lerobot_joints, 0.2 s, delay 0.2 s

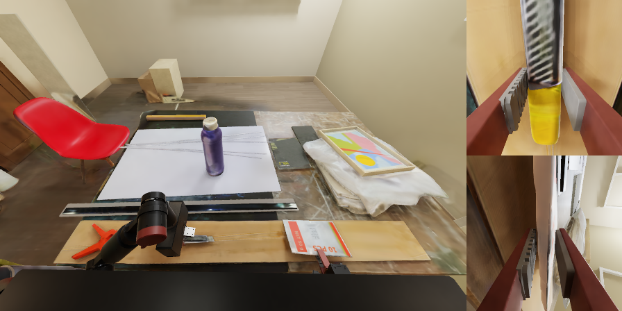R joints 28 -96 -91 -112 5 -16 -98, 229 -288 48, 91 -7 -41, 41 -4 91, 15. L joints -98 -94 157 -127 -8 133 17, 282 185 27, 0 0 -100, -100 -2 0, 27. Torso joints 492. Base. Head 0 47. Camera 109 0 659, 68 1 -73, 1 -100 0
{"right_j1.pos": 27.7, "right_j2.pos": -96.3, "right_j3.pos": -91.5, "right_j4.pos": -112.4, "right_j5.pos": 4.8, "right_j6.pos": -16.0, "right_j7.pos": -98.3, "right_grip.pos": 22, "left_j1.pos": -97.8, "left_j2.pos": -93.8, "left_j3.pos": 157.3, "left_j4.pos": -126.6, "left_j5.pos": -7.9, "left_j6.pos": 132.8, "left_j7.pos": 16.5, "left_grip.pos": 38, "t1.pos": 491.8, "forward.pos": 0.0, "left.pos": 0.0, "turn_left.pos": 0.0, "pan.pos": 0.0, "tilt.pos": 46.9}

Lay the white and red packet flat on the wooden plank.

{"right_j1.pos": 28.2, "right_j2.pos": -96.3, "right_j3.pos": -91.4, "right_j4.pos": -112.7, "right_j5.pos": 4.8, "right_j6.pos": -15.7, "right_j7.pos": -98.3, "right_grip.pos": 66, "left_j1.pos": -95.9, "left_j2.pos": -94.8, "left_j3.pos": 156.0, "left_j4.pos": -126.0, "left_j5.pos": -4.6, "left_j6.pos": 132.6, "left_j7.pos": 19.8, "left_grip.pos": 64, "t1.pos": 491.8, "forward.pos": -0.1, "left.pos": 0.0, "turn_left.pos": 0.0, "pan.pos": 0.0, "tilt.pos": 46.8}
